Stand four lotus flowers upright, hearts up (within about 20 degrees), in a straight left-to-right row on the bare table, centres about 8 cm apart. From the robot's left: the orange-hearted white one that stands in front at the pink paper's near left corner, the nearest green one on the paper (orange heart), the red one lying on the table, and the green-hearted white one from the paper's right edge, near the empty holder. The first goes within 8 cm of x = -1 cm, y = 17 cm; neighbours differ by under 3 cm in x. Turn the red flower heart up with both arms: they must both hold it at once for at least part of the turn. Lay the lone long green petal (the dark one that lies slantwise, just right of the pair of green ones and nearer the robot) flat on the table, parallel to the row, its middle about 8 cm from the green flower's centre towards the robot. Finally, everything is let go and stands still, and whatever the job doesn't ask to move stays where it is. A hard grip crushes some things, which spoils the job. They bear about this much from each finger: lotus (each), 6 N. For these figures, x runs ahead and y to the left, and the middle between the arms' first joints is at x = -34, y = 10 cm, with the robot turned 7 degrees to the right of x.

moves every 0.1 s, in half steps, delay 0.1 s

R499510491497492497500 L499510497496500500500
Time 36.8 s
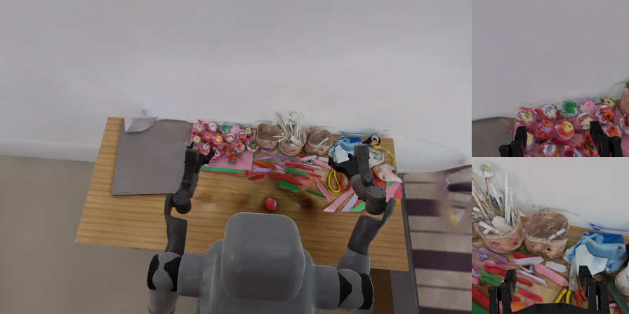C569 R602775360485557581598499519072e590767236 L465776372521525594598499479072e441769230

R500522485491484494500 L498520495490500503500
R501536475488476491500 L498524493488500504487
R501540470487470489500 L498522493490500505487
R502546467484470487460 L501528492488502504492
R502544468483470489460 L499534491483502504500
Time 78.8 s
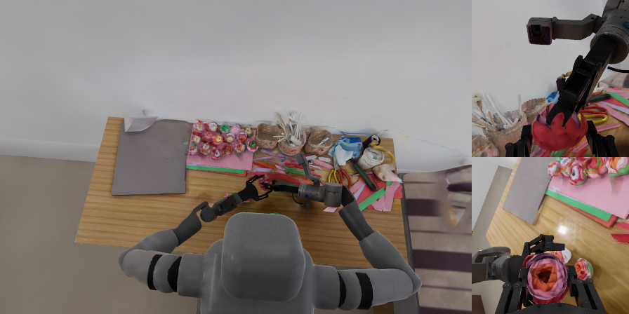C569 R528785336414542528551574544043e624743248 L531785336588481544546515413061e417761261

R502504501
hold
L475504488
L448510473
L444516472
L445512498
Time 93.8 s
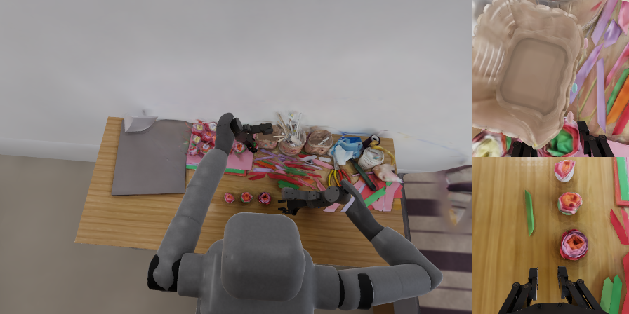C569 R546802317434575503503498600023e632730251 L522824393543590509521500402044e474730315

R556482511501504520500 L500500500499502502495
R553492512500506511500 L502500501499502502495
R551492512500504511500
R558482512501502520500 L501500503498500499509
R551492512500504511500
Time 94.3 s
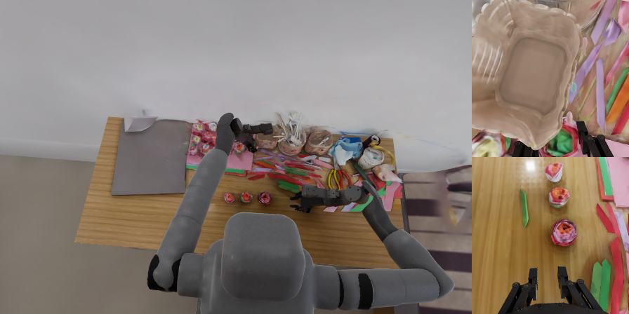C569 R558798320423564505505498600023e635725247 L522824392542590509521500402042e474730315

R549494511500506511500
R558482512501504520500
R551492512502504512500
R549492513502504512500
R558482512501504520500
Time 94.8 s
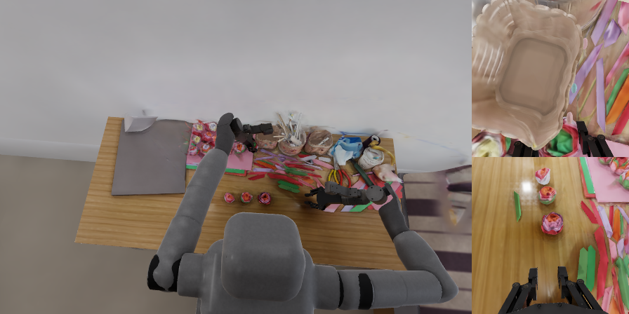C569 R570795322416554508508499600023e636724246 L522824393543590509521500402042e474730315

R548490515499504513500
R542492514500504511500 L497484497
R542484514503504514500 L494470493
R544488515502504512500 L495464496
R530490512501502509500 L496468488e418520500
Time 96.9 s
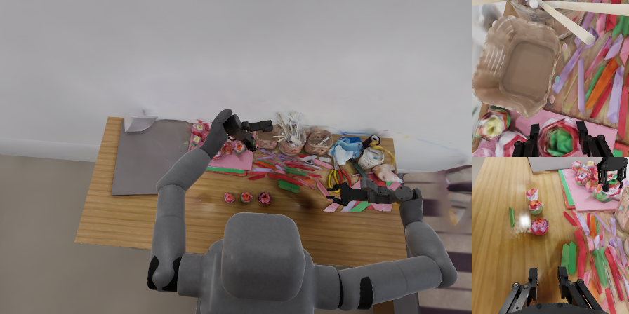C569 R590789327407535512513500599023e635720257 L520811385542590509522500402042e448735315

L517500446500500500500
L522498440500496500500
L527500425499498497500
L518500449
L525502454500494500500
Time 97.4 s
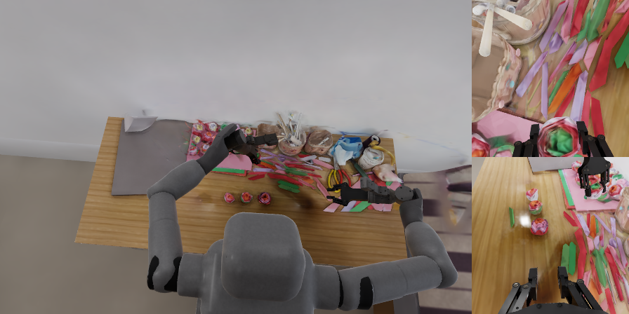C569 R590789327407535512513500599023e635720257 L525810371543590510523499403042e440742309

L533502449500488500500
L549502431499490497500
L534502451
L538502453499494497500
L542502452500488500500
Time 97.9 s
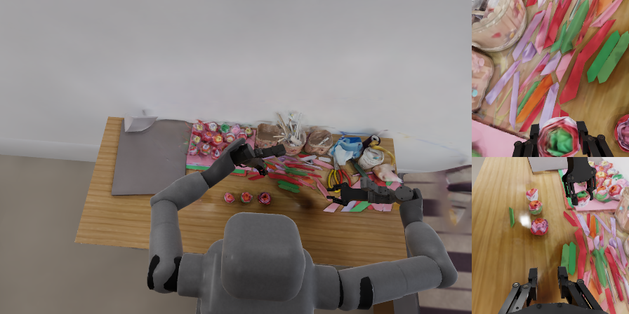C569 R590789327407535512513500599023e635720257 L531810361541590514532500405042e441748304

L557504436498488499500
L539502455499492497500
L531504460501490503500
L538504453501488503500
L547502445504488501500
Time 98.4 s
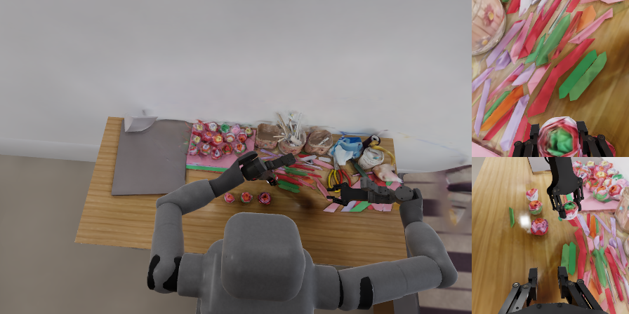C569 R590789327407535512513500599023e635720257 L542811348539590519544500410042e446752302

L536502458500494500500
L532520457498494499500e522514487
L532532461500490500500
L537540450498494499500
L528530462498494499500
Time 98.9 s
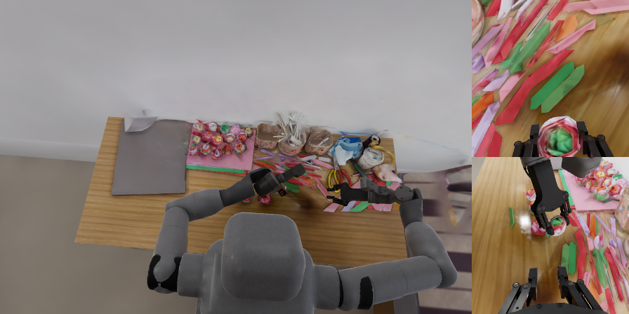C569 R590789327407535512513500599023e635720257 L550815339538590523551500414042e451755299

L513530477
L508532486e498482521
L504532489e495474530
L496524505
L498520499
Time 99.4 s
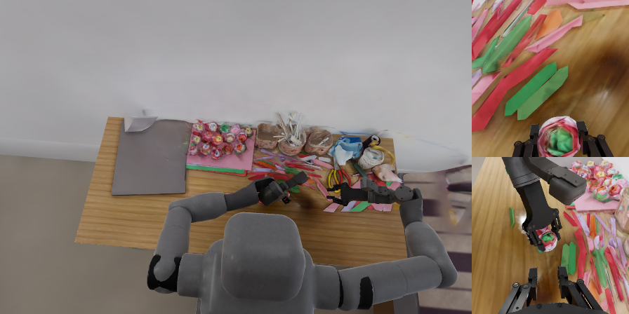C569 R590789327407535512513500599023e635720257 L554822335538590522553499415042e454756299

L501518496
L504516495e502486516
L505516493e503484519
L499512502
L498510499501500503519
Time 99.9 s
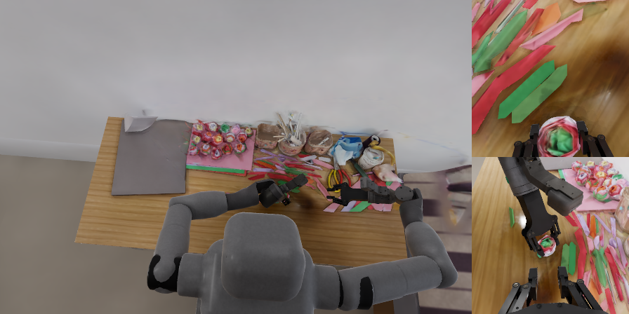C569 R590789327407535512513500599023e635720257 L554826334537590523553499415042e454754301

L501506498500500500519
L501504498500500500512e501490509
Le501490509
L496500505
hold
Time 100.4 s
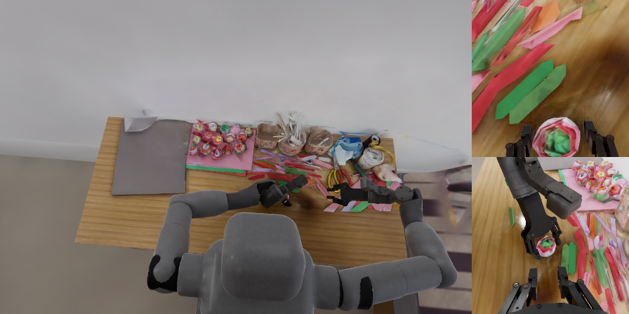C569 R590789327407535512513500599023e635720257 L555827333537590523553499415060e454752302

hold
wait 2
L495478496
L491454494
L487426490
L477412487
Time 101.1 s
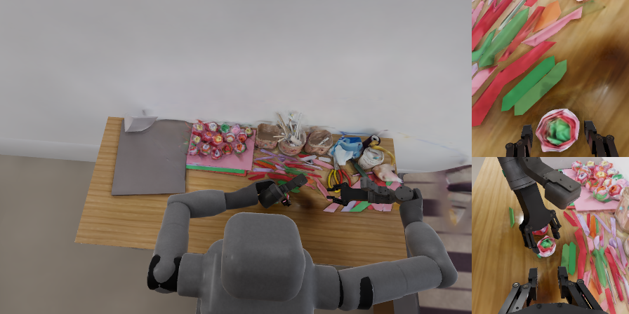C569 R590789327407535512513500599023e635720257 L552821333536590523553500415060e451752303

L465414484e454474519
L456420481e446462524
L450424491
L454428486
L475456492
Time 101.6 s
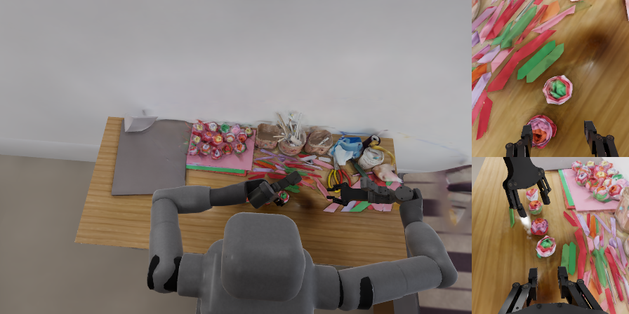C569 R590789327407535512513500599023e635720257 L541801328536591522553499415060e441747305

L496484500e490480513
Le497484512
hold
hold
hold
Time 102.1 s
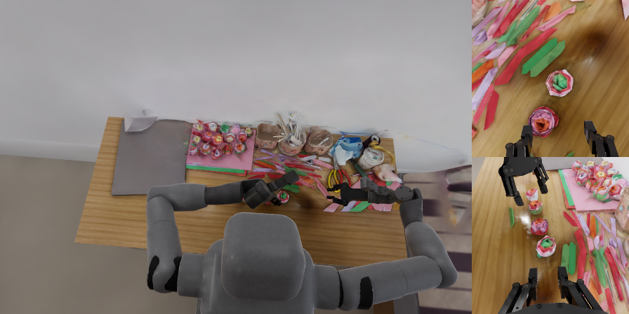C569 R590789327407535512513500599023e635720257 L539798328537590523553500415060e437744307

hold
hold
hold
hold
hold
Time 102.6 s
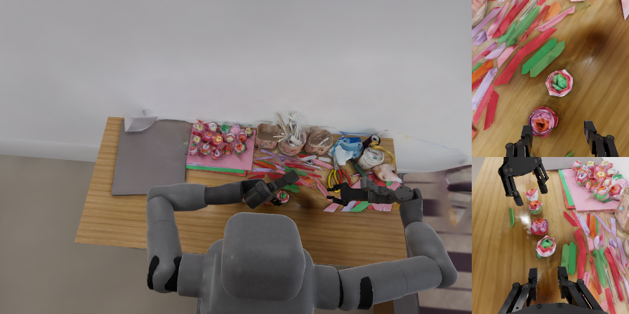C569 R590789327407535512513500599023e635720257 L539798328537590523553500415060e437744307

hold
hold
hold
hold
hold
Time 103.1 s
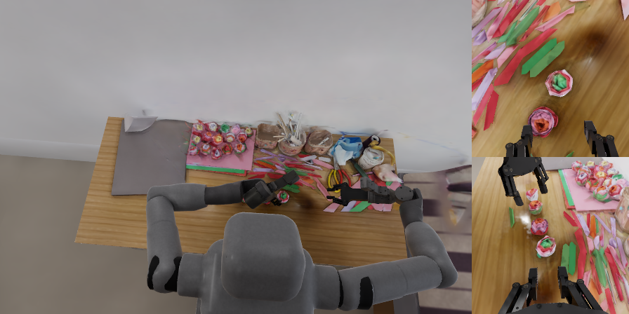C569 R590789327407535512513500599023e635720257 L539798328537590523553500415060e437744307

done
